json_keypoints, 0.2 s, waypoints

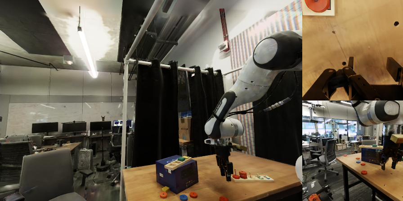R 451 -141 55, -2 0 -100, -88 48 2, 53. Camera -57 508 389, 90 -40 15, -40 -92 -5
{"arm": {"points": [452.7, -141.6, 174.8, 482.6, -159.0, 54.2, 418.5, -123.5, 55.4]}}

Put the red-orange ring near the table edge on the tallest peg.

{"arm": {"points": [433.5, -106.6, 180.1, 464.4, -124.4, 59.8, 400.4, -87.8, 60.5]}}
